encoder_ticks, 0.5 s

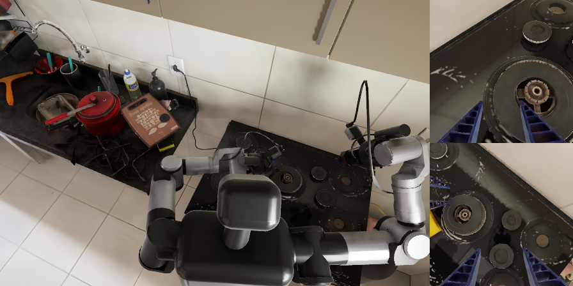R joints -18 -88 -33 -101 -98 102 -93, 362 -419 272, 47 19 -86, 37 -93 0, 52. L joints -81 26 -71 -88 53 37 64, 429 -213 67, 34 -73 -59, -91 -41 0, 47. Camera -165 38 1162, 54 4 -84, 5 -100 -1
1844,1048,1668,896,931,3213,995,52,1129,2345,1243,1045,2651,2473,2778,47

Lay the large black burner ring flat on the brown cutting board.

1844,1048,1668,896,931,3213,995,52,1130,2323,1232,1082,2660,2449,2793,46
